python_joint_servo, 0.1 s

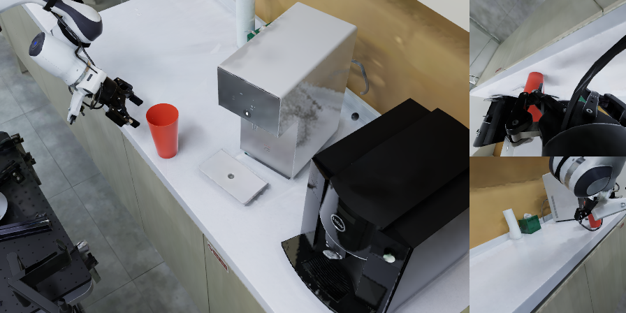R joints -93 -33 108 -140 136 186 -80, 488 -59 71, 55 -38 -74, 55 84 -2, 84. Camera 79 -1126 1193, 37 53 -76, 82 -57 0
arm.servo_j([-1.626, -0.578, 1.883, -2.447, 2.380, 3.247, -1.402])
arm.gripper.move(0.084)

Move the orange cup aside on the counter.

arm.servo_j([-1.594, -0.639, 1.840, -2.448, 2.439, 3.261, -1.350])
